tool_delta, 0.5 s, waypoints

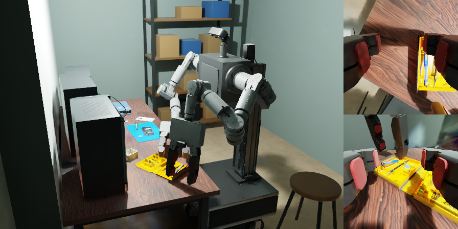R 7 776 1508, -5 19 -98, -100 -3 5, 106. L 45 816 1336, -13 97 -20, -76 4 65, 106. Camera 852, 0 34 94, 100 0 0

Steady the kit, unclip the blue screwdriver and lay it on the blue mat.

R515446536478503506500
